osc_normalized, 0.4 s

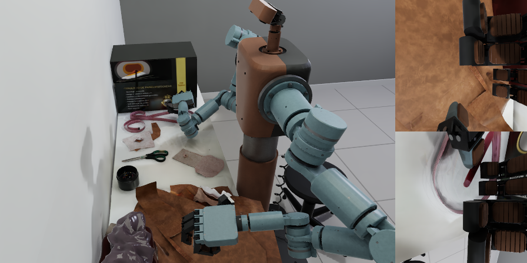R 297 -506 39, -11 -4 -99, 43 90 -8, 10, tips -71 -82 99, -70 -102 106, -47 -110 103, -14 -82 62, 5 -92 53. L 274 388 150, -9 -24 -97, 95 26 -15, 60, tips -74 72 109, -83 141 115, -60 154 113, -12 83 61, 8 92 53. Camera 356 1006 943, -8 -82 -56, -99 10 0

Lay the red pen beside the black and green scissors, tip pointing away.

[0.026, 0.062, 0.019, -0.005, 0.002, -0.002, 0.87, 0.000, 0.000, 0.000, 0.000, 0.000, 0.000, 0.000, 0.000, 0.000, 0.000, 0.000, 0.000, 0.000, 0.000, 0.000, 0.000, 0.000, 0.000, 0.000, 0.000, 0.000, 0.18, 0.000, 0.000, 0.000, 0.000, 0.000, 0.000, 0.000, 0.000, 0.000, 0.000, 0.000, 0.000, 0.000, 0.000, 0.000]
